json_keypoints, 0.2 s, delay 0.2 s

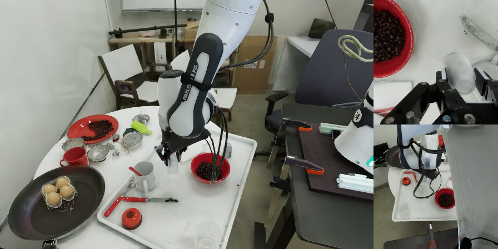R 560 34 145, 2 2 -100, 66 75 3, 38. Camera 361 566 731, 21 -78 -59, -96 -26 0
{"arm": {"points": [557.1, 31.8, 265.4, 541.1, 12.7, 144.5, 579.1, 56.2, 146.4]}}

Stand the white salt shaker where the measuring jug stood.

{"arm": {"points": [566.3, 50.6, 211.5, 559.6, 43.4, 91.5, 573.2, 58.3, 91.5]}}
